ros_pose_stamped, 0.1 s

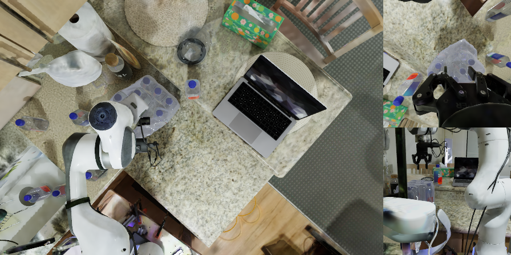R 362 -526 525, 1 -3 -100, 81 58 -1, 60. Camera 152 -590 1481, 3 -4 -100, -82 -57 0
pose: {position: {x: 0.3617, y: -0.5258, z: 0.5247}, orientation: {x: 0.457, y: 0.889, z: -0.012, w: 0.010}}
gripper: {position: 0.0598}

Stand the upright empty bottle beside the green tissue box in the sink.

pose: {position: {x: 0.3456, y: -0.5727, z: 0.5458}, orientation: {x: 0.452, y: 0.891, z: -0.028, w: 0.041}}
gripper: {position: 0.0597}
